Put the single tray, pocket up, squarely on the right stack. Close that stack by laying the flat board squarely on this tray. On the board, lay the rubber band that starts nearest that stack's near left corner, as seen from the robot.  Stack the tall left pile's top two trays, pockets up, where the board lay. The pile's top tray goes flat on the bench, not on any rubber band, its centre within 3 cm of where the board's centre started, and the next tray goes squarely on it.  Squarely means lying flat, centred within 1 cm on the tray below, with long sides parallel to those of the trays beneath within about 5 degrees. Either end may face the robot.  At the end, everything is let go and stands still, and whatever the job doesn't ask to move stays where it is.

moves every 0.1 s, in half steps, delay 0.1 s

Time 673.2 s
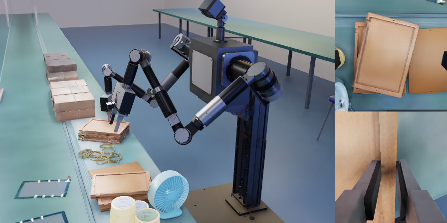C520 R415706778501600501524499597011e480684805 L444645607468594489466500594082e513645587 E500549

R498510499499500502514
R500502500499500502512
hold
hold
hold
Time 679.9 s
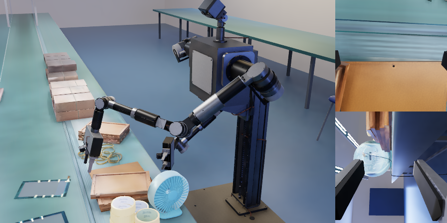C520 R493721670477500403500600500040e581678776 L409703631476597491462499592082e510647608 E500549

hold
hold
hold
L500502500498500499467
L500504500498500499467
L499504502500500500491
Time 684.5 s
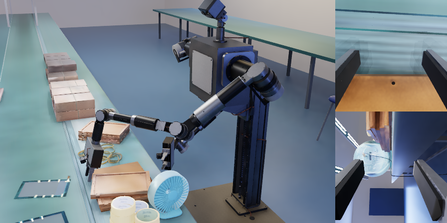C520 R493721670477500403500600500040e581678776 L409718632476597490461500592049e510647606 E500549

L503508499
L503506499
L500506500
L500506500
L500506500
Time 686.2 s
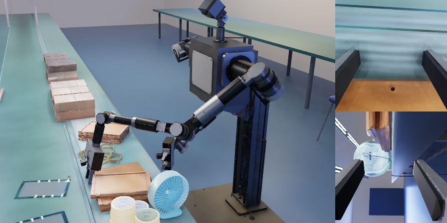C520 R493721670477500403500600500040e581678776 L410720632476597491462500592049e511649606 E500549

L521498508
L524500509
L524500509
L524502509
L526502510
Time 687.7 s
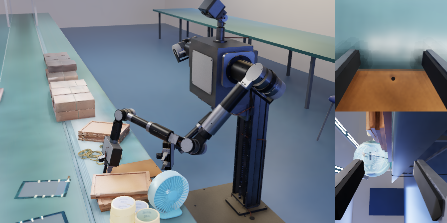C520 R493721670477500403500600500040e581678776 L429720640476597490462500592049e522664602 E500549

L524500509
L526500510e519524511
L526500510e522526515
L527502512
L526502512
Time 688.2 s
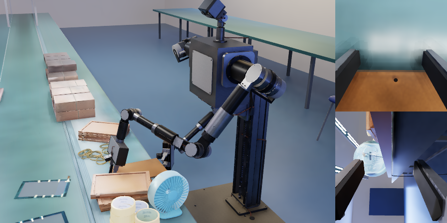C520 R493721670477500403500600500040e581678776 L436720642476597490462500592049e526668603 E500549

L520502509
L509500503
hold
L489498496
L479494492
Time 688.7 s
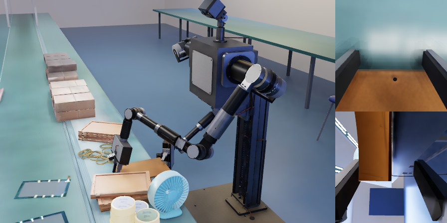C520 R493721670477500403500600500040e581678776 L438721643476597490462500592049e527669603 E500549

L485494494
L473456488
L456418482e458456504
L491406467503512491474
L536410456506524479474
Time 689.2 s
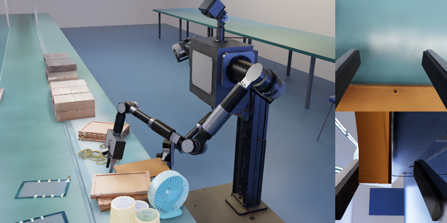C520 R493721670477500403500600500040e581678776 L433707640480598493466500594030e522663603 E500549

L520450469502512488494
L499486491
hold
hold
hold
R500500500502500501460
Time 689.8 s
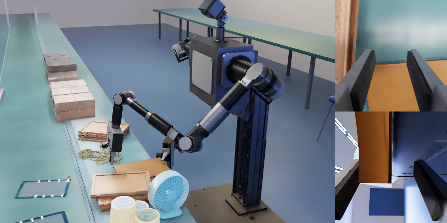C520 R493721670477500403500600500040e581678776 L436700635485599495471501596025e519659599 E500549

R500500500502500501460
R500498500500500500487
hold
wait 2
R500482500515500505496
R500462500527500512496
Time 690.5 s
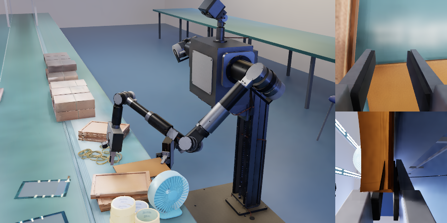C520 R492719670476505403498600506005e582678778 L436700635485599495471501596025e519659599 E500549

R500468506517500511496e513504552
R498482512507500505496e494520564
R482468543
R463446572
R462448569e480520572
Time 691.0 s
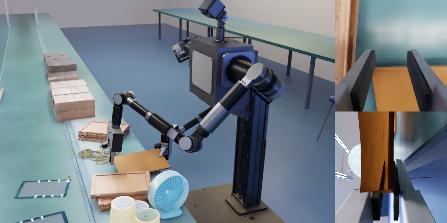C520 R488709679476513404495599514005e583680789 L436700635485599495471501596025e519659599 E500549

R467458560e476520570
R486478533
R495496509
hold
hold
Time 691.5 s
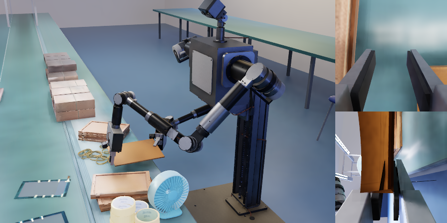C520 R483705687475513404495599515005e581682799 L436700635485599494471501596025e519659599 E500549

R477494521498508499496e504496499
R418486585492530493496e515488499
R362480667488552487496e525480501
R345480731486564486496e532476501
R365478757486566491496e532474501
R408480735491556495496e528476504
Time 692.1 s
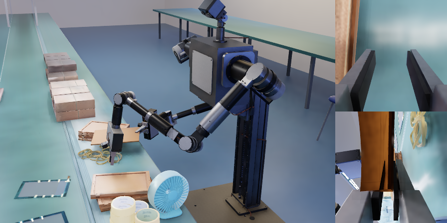C520 R450699734434507425508600502005e586678799 L436700635485599494471501596025e519659599 E500549

R452486653496534499496e518484502
R485494558498512499496e506494500
R498498510
hold
hold
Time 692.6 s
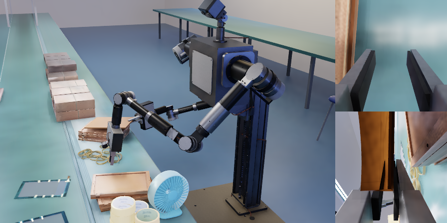C520 R444697754424506435509600498005e589676799 L436700635485599495471501596025e519659599 E500549

hold
R499508497
R499516497
R499518497
R499520497502498501496e494504517
R501510498502498501540e496502522
R501502498500500500540
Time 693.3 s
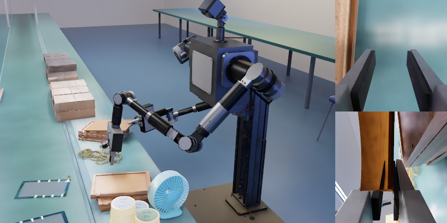C520 R444701753424506435509600499036e588677800 L436700635485599495471501596025e519659599 E500549

R500500500498500499540
R500500500500500500526
R500500500500500500507
hold
hold
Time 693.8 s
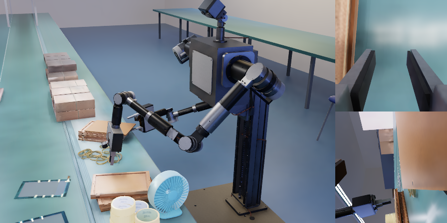C520 R444701753424506435508600499070e589676800 L436700635485599495471501596025e519659599 E500549

hold
R510500491
R517500483
R519500482
R519500482e516486508
R519500482e516486514
R522500480
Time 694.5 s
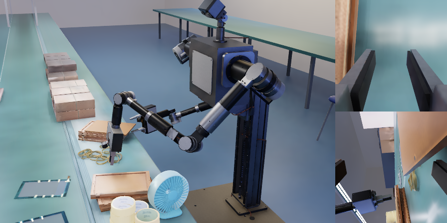C520 R449701748425505434508600498070e592674800 L436700635485599495471501596025e519659599 E500549

R512490490
R501478498
R488486504e490508533
R476496506e481516536
R484498503
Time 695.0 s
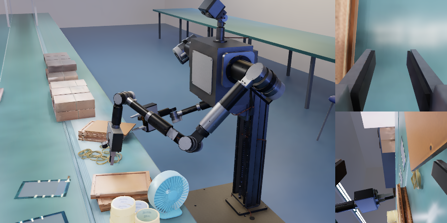C520 R448697748425505434508600498070e591674803 L436700635485599495471501596025e519659599 E500549

R482500504
R475500506
R482498504
R482498504
R476500506
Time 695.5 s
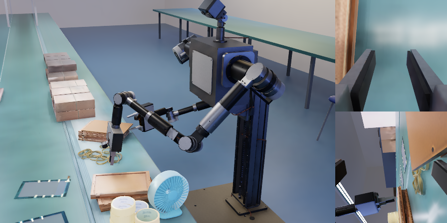C520 R443697748425505434508600498070e587677806 L436700635485599495471501596025e519659599 E500549

R481500506
R492498504
hold
R511498498
R524498494
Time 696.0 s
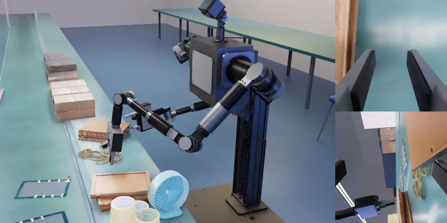C520 R442698749425505434508600498070e586678807 L436700635485599495471501596025e519659599 E500549

R524502494
R518468496500500500460
R514432497500500500460
R478430473511488504476
R439440450523476508485
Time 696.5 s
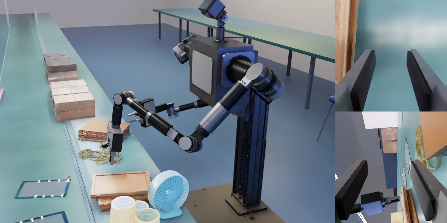C520 R444688746427507432509600501025e582678812 L435700635485599495471501596025e519659599 E500549

R427436444526474511495
R425434447528474512500
R424434447528474512500e315552524
R419432447526476511500
R429438455522480510500
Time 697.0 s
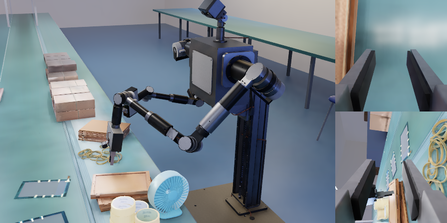C520 R424672731445521419497596527021e544691828 L436700635485599495471501596025e519659599 E500549

R439444463518482509500
R467468479509490505500
R487486495
hold
hold
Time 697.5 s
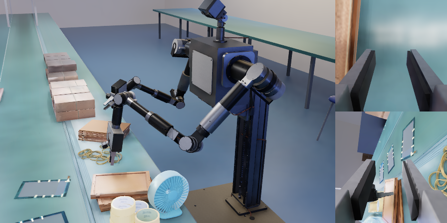C520 R416665725450525417491594533021e518693825 L436700635485599494471501596025e519659599 E500549

hold
R502504494504498501500e494500498
R503520475511490504500e480500491
R504540455521480508500e459500478
R508556437528472510500e443498470
R512568426537464516500e426496462
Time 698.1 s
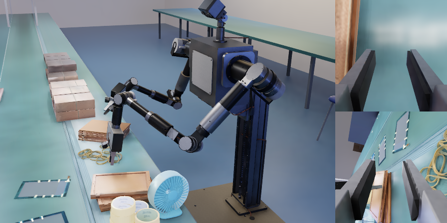C520 R418674716461536415480587546021e510692821 L436700635485599494471501596025e519659599 E500549

R514578422544456518500e413490453
R514584426550450520500e402482449
R513584441553444524500e398472448
R507582462555440524500e394462446
R497576484558440523500e393452448
